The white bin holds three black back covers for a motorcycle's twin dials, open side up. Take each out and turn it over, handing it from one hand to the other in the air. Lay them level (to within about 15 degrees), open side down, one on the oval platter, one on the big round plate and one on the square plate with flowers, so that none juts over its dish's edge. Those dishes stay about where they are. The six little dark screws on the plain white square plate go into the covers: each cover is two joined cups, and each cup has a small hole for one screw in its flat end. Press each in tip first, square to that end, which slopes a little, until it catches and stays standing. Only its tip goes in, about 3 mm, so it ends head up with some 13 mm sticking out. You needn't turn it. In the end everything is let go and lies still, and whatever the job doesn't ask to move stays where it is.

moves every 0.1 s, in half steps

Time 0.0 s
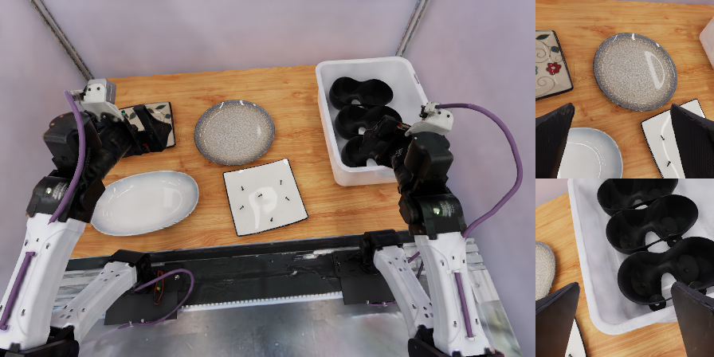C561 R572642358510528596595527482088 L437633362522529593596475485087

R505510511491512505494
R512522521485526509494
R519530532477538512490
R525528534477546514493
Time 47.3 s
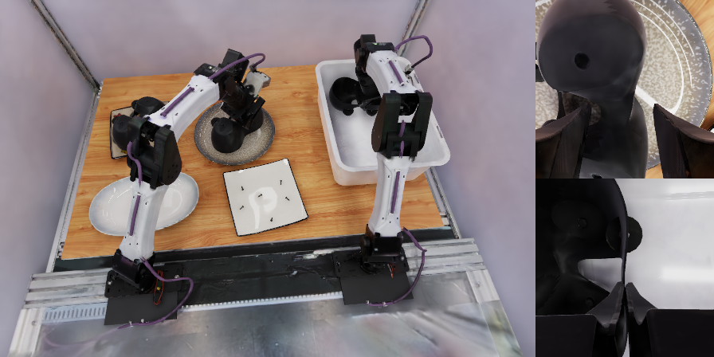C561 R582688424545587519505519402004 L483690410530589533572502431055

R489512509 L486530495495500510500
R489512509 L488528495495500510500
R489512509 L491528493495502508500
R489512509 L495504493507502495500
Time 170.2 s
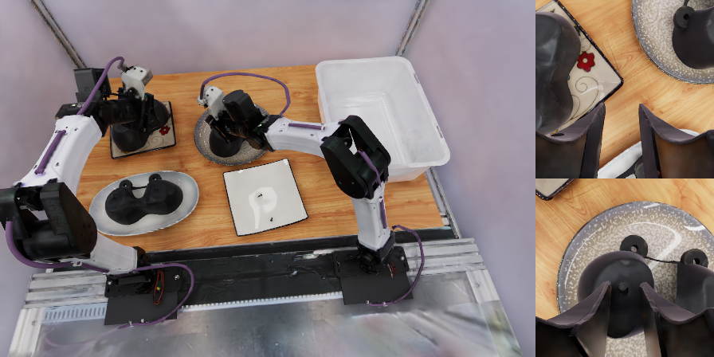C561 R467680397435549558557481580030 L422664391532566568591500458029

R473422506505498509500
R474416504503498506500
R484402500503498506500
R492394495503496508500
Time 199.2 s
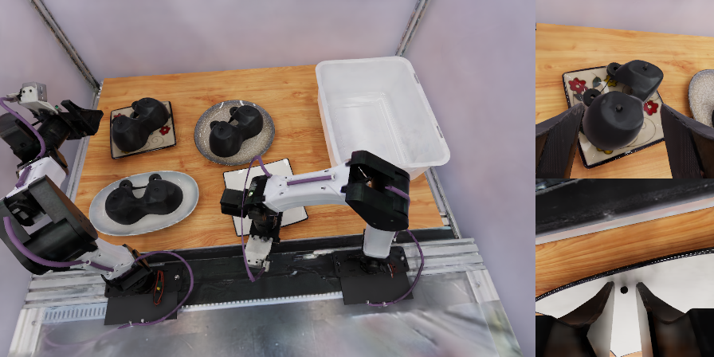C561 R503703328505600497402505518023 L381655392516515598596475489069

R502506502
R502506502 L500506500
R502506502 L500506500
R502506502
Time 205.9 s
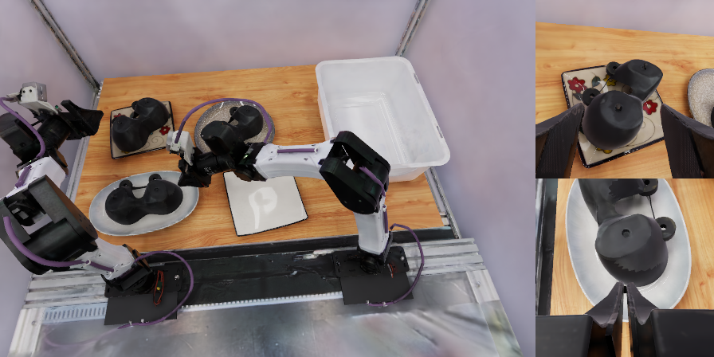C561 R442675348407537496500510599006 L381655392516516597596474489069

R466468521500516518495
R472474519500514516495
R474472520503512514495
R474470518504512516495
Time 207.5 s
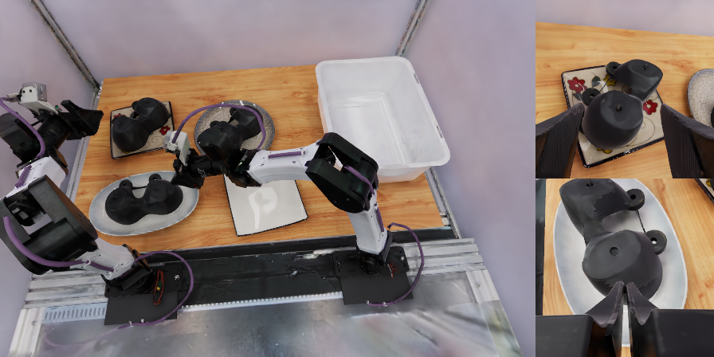C561 R437677350405531503508512599006 L381655392516516597596474489069

R496476502504498504495
R496478500
R498480500
R500486498
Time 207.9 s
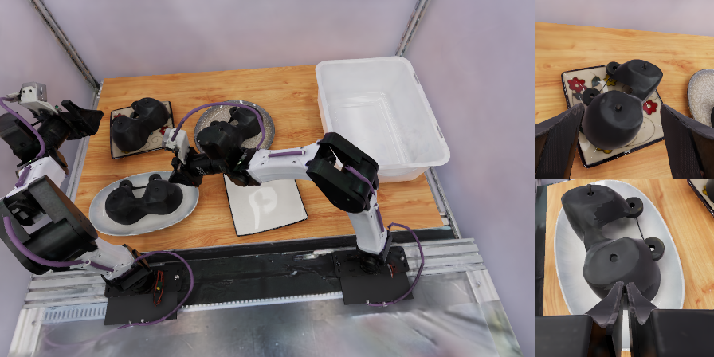C561 R437675351404529504507511599006 L381655392516516597596474489069

R502492496
hold
R502504498
R502508496
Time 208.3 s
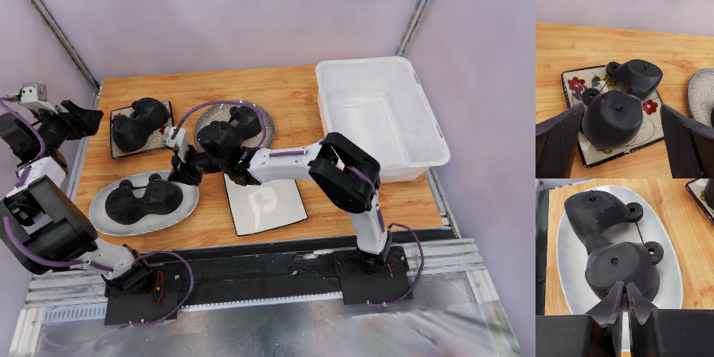C561 R436673351404528504507511599006 L381655392516516597596474489069

R502508498
R502508498
R502506498
R500506500
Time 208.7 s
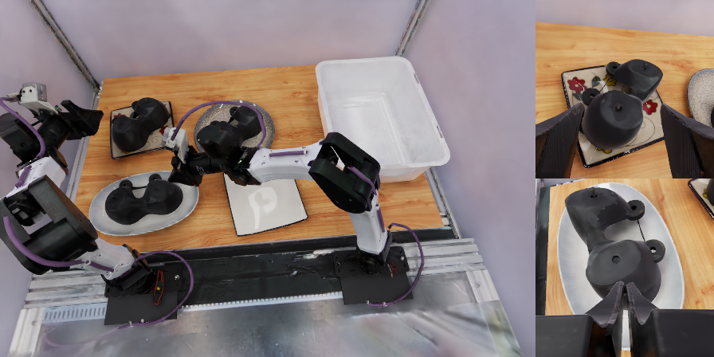C561 R437674350404529503506511599006 L381655392516516597596474489069

R500504500
hold
hold
R478498496500502502495
R461494492502502504495
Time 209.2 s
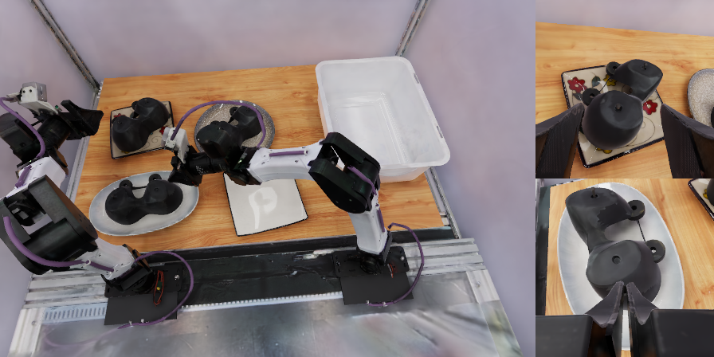C561 R436672350404528503506510599006 L381655392516516597596474489069

R459496492
R457512490500502502495
R464534495
R466538501498506496495
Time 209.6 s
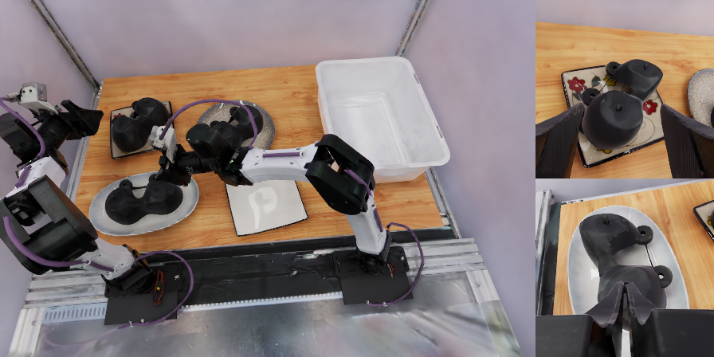C561 R430668348403524501503508600006 L381655392516516597596474489069

R468534501498506498495
R476530502498506496495
R484538502496506496495
R489544505496506496495
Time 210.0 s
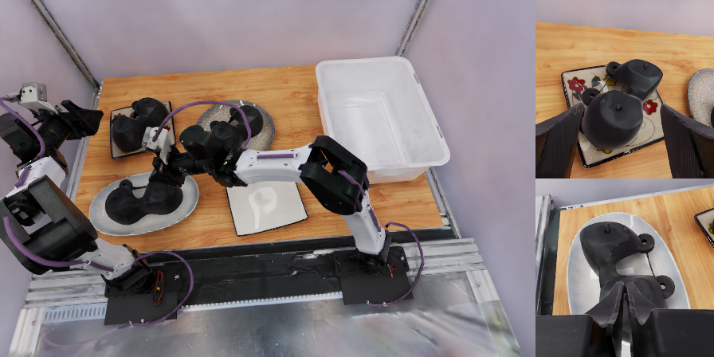C561 R427668347403523502503507600006 L381655392516516597596474489069

R494550503497506494495
R494556503496506496495
R494556501496506496495
R494550501496504496495
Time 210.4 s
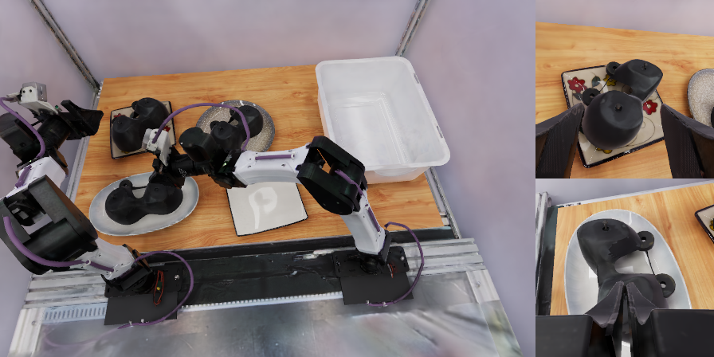C561 R426670347403524502504507600006 L381655392516516597596474489069

R496548502496504496495
R498544502496504496495
R498542502496504498495
R498542502496504498495
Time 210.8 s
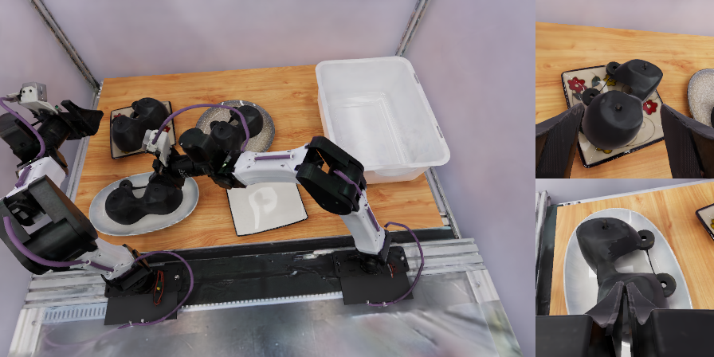C561 R426670347403524502504507600006 L381655392516516597596474489069

R498542504496504498495
R500542502496504496495
R502534500496504496495
R504518498
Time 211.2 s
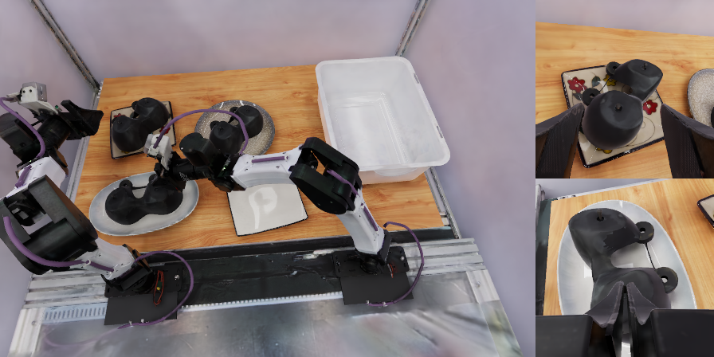C561 R426676348403525503506508599006 L381655392516516597596474489069

hold
R500494500
R500494500
R500496500
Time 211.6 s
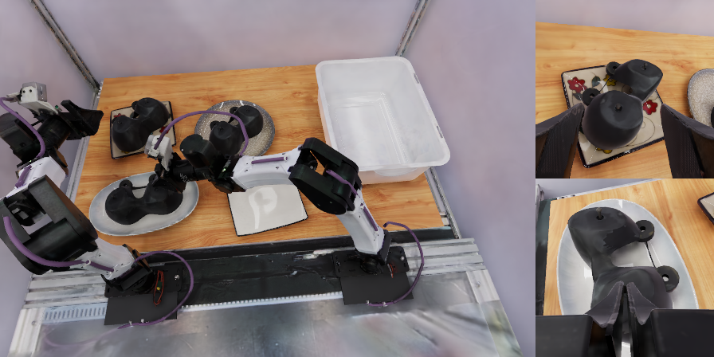C561 R426676348403525504506509599006 L381655392516516597596474489069

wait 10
R500502502
R498506502
R498510502
R496514502
R496520502
R496526502
R496532502
R496540500
R502556496497500492495
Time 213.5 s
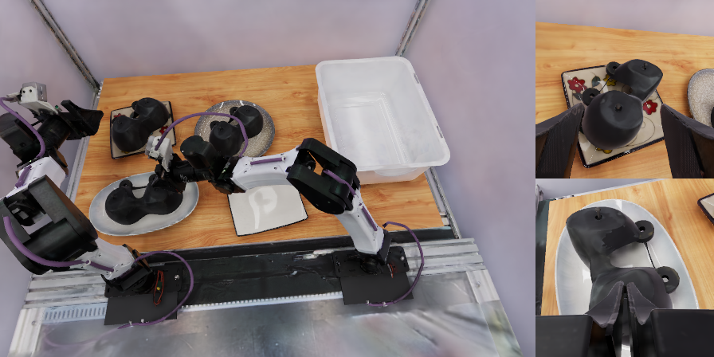C561 R425677348403524504506508599006 L381655392516516597596474489069

R507562495495500487495
R509558493495500487495
R511560493493500485495
R515568491492500481495
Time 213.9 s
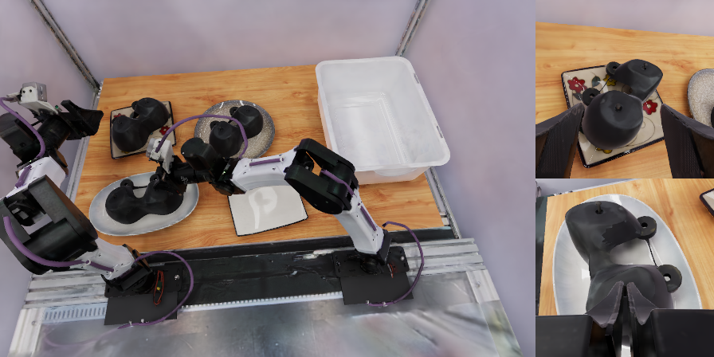C561 R425679348403525504506509599006 L381655392516516597596474489069

R517574490492500479495
R519580490490500477495
R521584488490500477495
R523590488488500475495
R525594486489500473495
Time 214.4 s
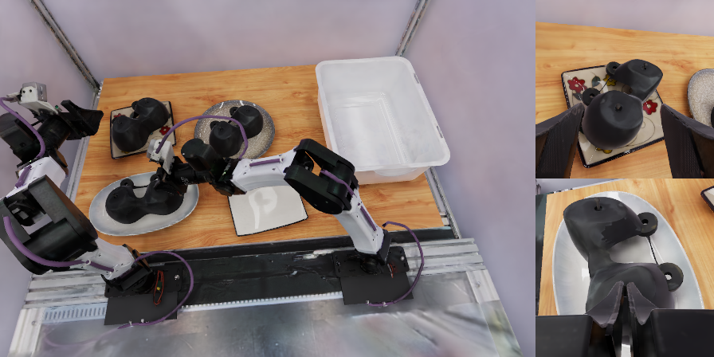C561 R426680347404526504506509599006 L381655392516516597596474489069

R523592488489500473495
R523588488489500473495
R523588488489500473495
R523588488488500475495
R523588488488500475495
R523588488489500473495
R523586488488500475495
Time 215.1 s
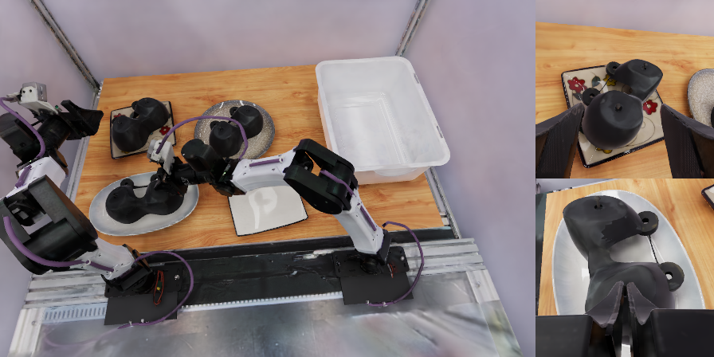C561 R426681347403526504506509599006 L381655392516516597596474489069

R523586488490500475495
R523586488489500473495
R523586488489500473495
R523586488489500473495
R517560492492500481514
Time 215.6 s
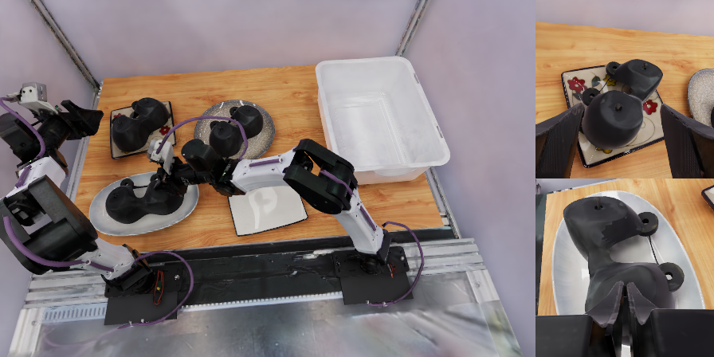C561 R425681347403526504506509599006 L381655392516516597596474489069

R511532495495500489510
R504506500498500498524
R495472508503502508514
R491454509505502513512
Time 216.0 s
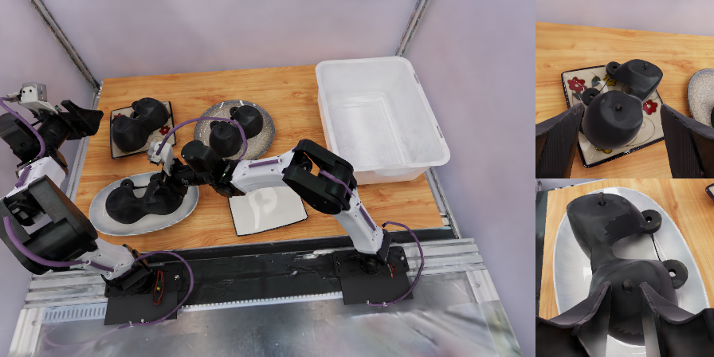C561 R425682347404526503506510599029 L381655392516516597596474489069

R489438511508502519500
R493432511507502515500
R497428510505500513500
R513408511505500513500
R529388511505500513500
R563368512505502511520
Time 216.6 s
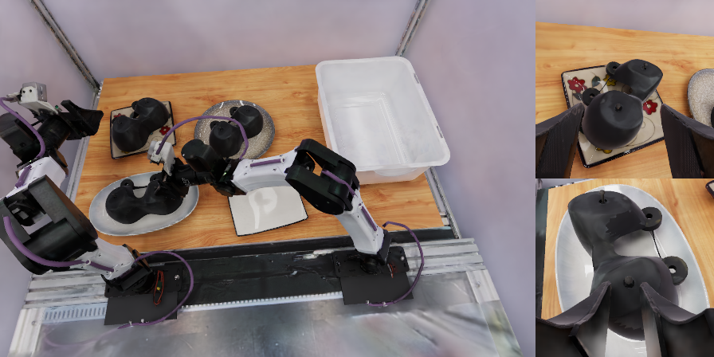C561 R427680346404528503506510599032 L381655392516516597596474489069

R590352508505500513520
R573370511507500513536
R561388514507500513522
R543418508507498511516
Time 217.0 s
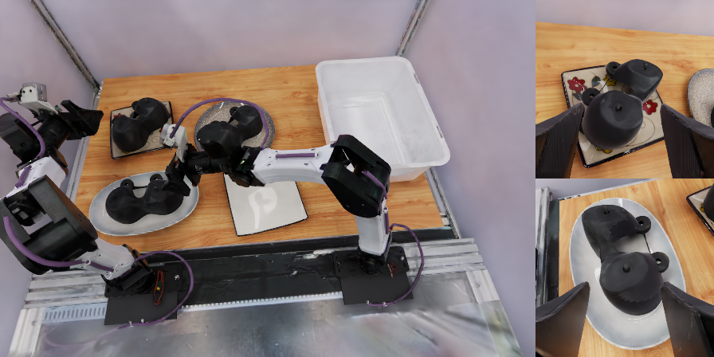C561 R438666347404526505508510599069 L381655392516516597596474489069

R544444504504498504500
R540444502503496506500
R533430509507498511500
R529424509509498513500
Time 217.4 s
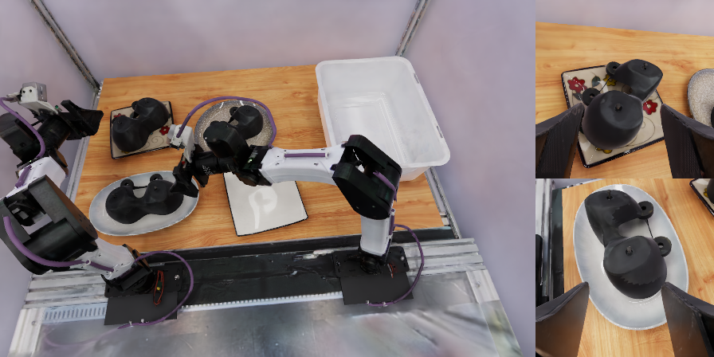C561 R443666346405530504508512599070 L381655392516516597596474489069

R526426506509498513500
R524430506509498513500
R524432506509498513500
R523434508509498513500
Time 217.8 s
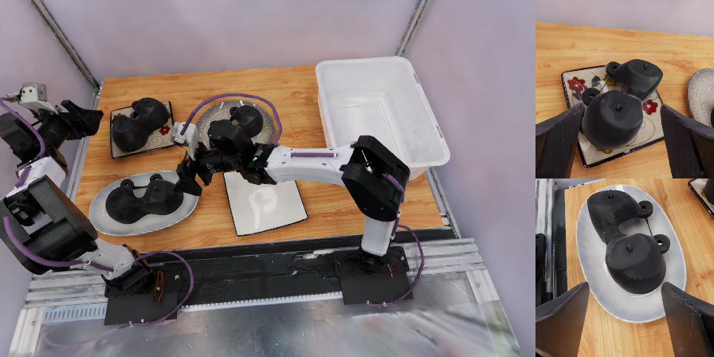C561 R446664346405530504508513599070 L381655392516516597596474489069

R519436510509498513500
R513438509509498513500
R509442509509496513500
R507444507509496513500
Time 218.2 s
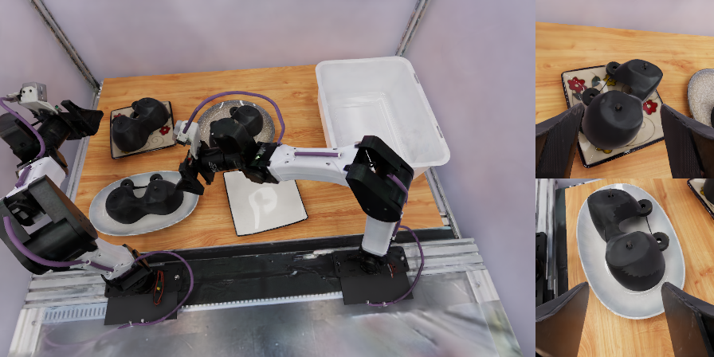C561 R447663346405530504508513599070 L381655392516516597596474489069

R507442507511498513500
R507442509511498513500
R505444507511498513500
R502458504507498511500
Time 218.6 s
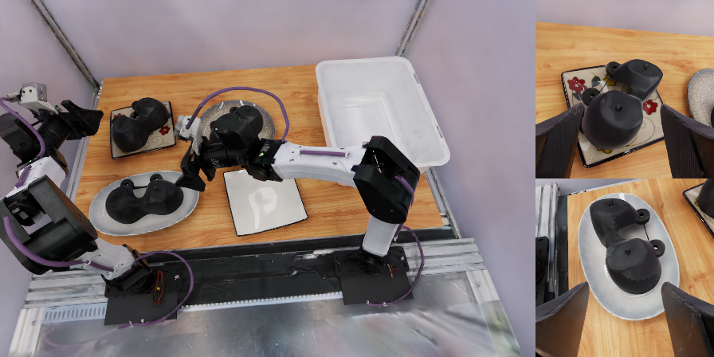C561 R448659347404527504507511599070 L381655392516516597596474489069

R498478504503500506500
R494494501
R494498503
R494496501
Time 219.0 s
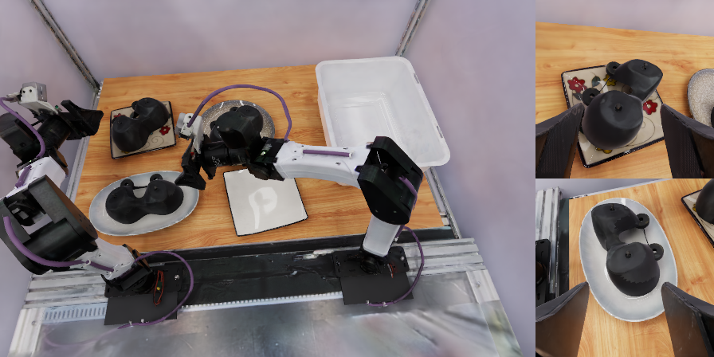C561 R448656347403525504506509599070 L381655392516516597596474489069

R494498503
R494498503
R496500502
R496502502
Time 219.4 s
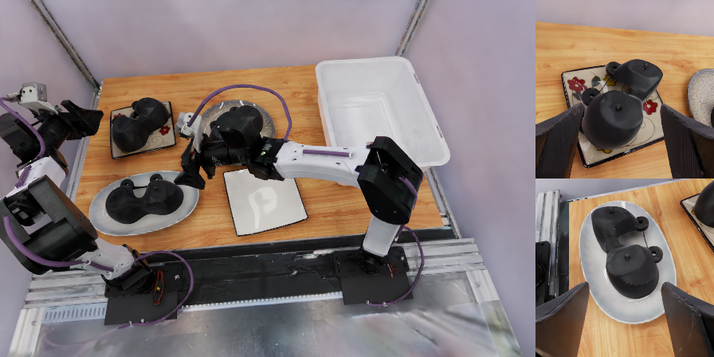C561 R448656347403524504506509599070 L381655392516516597596474489069

R496504502
R498504502
R498504502
R498504502
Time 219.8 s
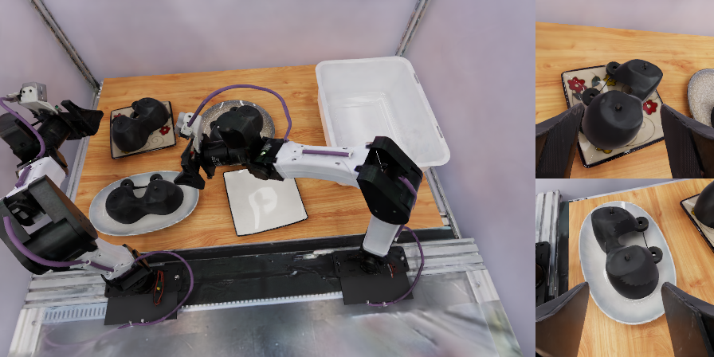C561 R448656347403524504506509599070 L381655392516516597596474489069

hold
hold
hold
hold
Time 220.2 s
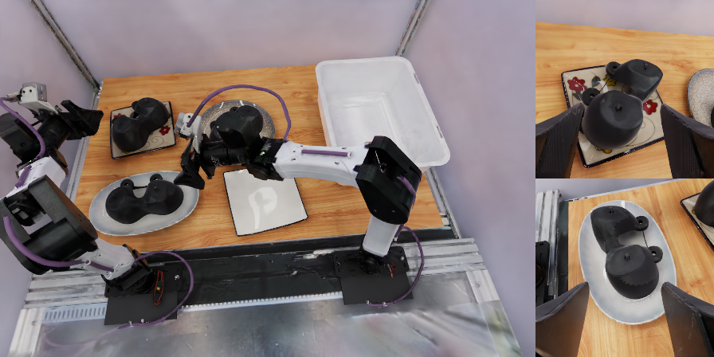C561 R448656347403524504506509599070 L381655392516516597596474489069

hold
hold
hold
hold
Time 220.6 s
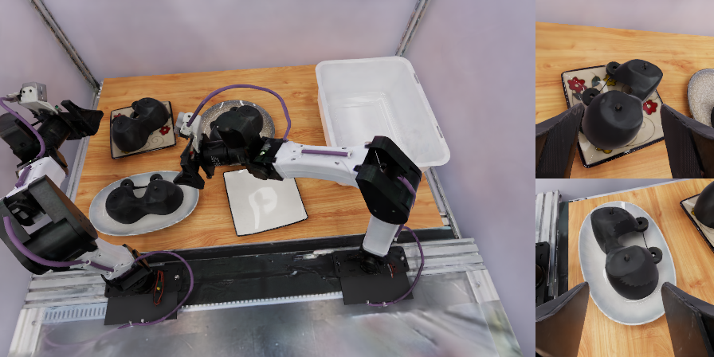C561 R448656347403524504506509599070 L381655392516516597596474489069

hold
hold
hold
hold
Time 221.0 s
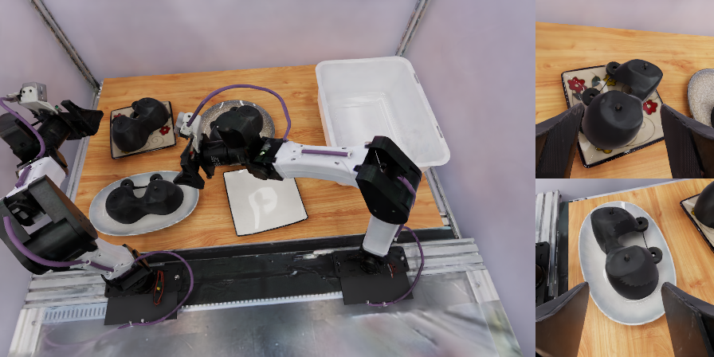C561 R448656347403524504506509599070 L381655392516516597596474489069

hold
hold
hold
hold
